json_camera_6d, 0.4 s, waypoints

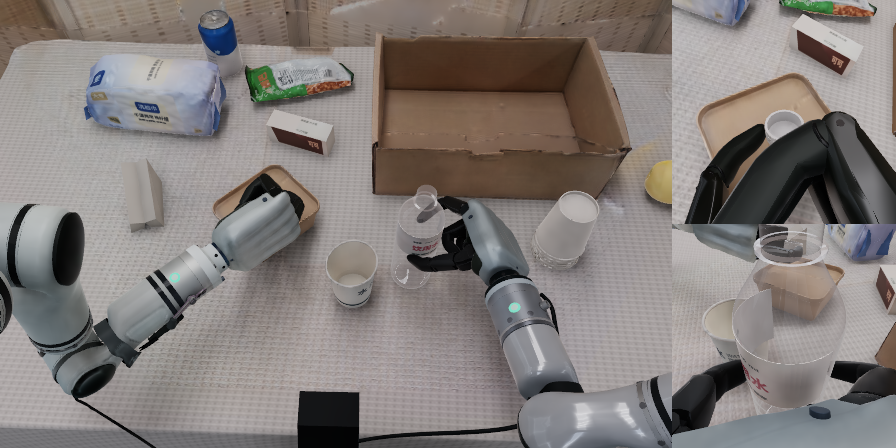R 109 22 733, -88 -1 48, 29 -81 51, 55, tips -1 97 122, -13 140 143, -18 80 87, -32 84 75, -49 86 65. L -101 -39 783, -5 -30 95, 97 -25 -3, 26, tips 16 95 117, 41 119 142, 31 82 79, 47 86 69, 60 82 58. Camera 729, -4 -55 -84
{"right": {"position": [0.109, 0.022, 0.733], "rotation": [-0.379, -0.589, -0.714, 0.291, -0.808, 0.512], "gripper": 0.055, "thumb": [-0.001, 0.097, 0.122], "index": [-0.013, 0.140, 0.143], "middle": [-0.018, 0.080, 0.087], "ring": [-0.032, 0.084, 0.075], "little": [-0.049, 0.086, 0.065]}, "left": {"position": [-0.101, -0.039, 0.783], "rotation": [-0.248, -0.921, -0.300, 0.967, -0.252, -0.026], "gripper": 0.026, "thumb": [0.016, 0.095, 0.117], "index": [0.041, 0.119, 0.142], "middle": [0.031, 0.082, 0.079], "ring": [0.047, 0.086, 0.069], "little": [0.060, 0.082, 0.058]}}

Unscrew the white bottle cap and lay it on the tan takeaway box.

{"right": {"position": [0.109, 0.022, 0.733], "rotation": [-0.381, -0.587, -0.714, 0.290, -0.809, 0.511], "gripper": 0.009, "thumb": [-0.001, 0.097, 0.122], "index": [-0.013, 0.139, 0.143], "middle": [-0.018, 0.080, 0.087], "ring": [-0.032, 0.084, 0.075], "little": [-0.049, 0.086, 0.065]}, "left": {"position": [-0.110, -0.024, 0.801], "rotation": [-0.139, -0.913, -0.383, 0.983, -0.173, 0.057], "gripper": 0.000, "thumb": [0.016, 0.095, 0.117], "index": [0.041, 0.118, 0.142], "middle": [0.031, 0.082, 0.079], "ring": [0.047, 0.086, 0.069], "little": [0.060, 0.082, 0.058]}}
